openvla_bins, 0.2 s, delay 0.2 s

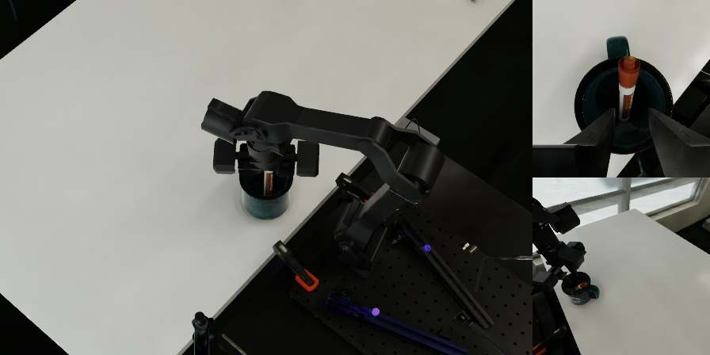R 4 -16 1400, 5 27 96, 100 3 -6, 28. Camera 1325, 0 -51 -86

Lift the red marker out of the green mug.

128 130 135 128 129 130 91
